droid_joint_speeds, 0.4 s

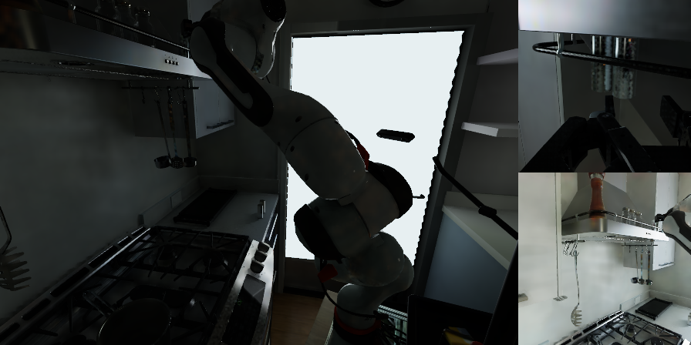R joints -78 -50 39 -88 46 141 -7, 523 54 861, 94 -33 -1, 33 94 -1, 48. Camera -59 660 694, 49 -82 -30, -86 -51 0

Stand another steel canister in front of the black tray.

[-0.01, 0.01, 0.02, 0.02, -0.01, 0.01, 0.01, 0.46]
